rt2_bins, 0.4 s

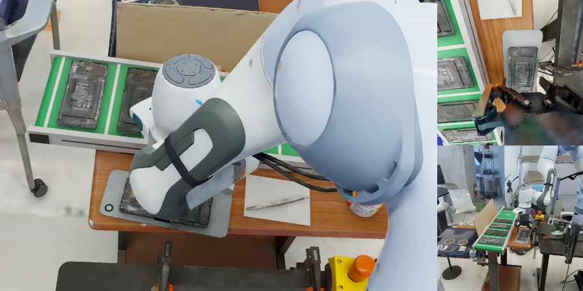R 462 117 28, 0 0 -100, -98 22 0, 88. Camera 1 200 893, 54 -18 -82, -9 -98 15

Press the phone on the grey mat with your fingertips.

0 128 129 128 128 128 128 117
